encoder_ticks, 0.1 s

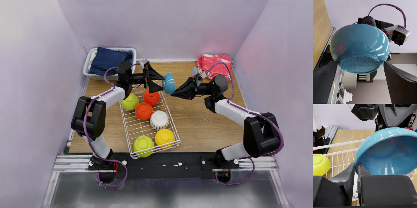R joints 17 86 47 56 -75 17, 281 -46 267, -4 100 8, 100 4 -2, 6. L joints -19 103 66 37 67 -91, 345 12 266, 8 -100 0, 1 0 100, 83. Camera -112 45 855, 49 -1 -87, -1 -100 0
2238,3027,2580,2684,1192,2240,6,1836,3225,2797,2474,2808,1018,83

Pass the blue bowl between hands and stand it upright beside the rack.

2230,2977,2628,2363,1231,2038,0,1851,3177,2811,2255,2822,1158,84
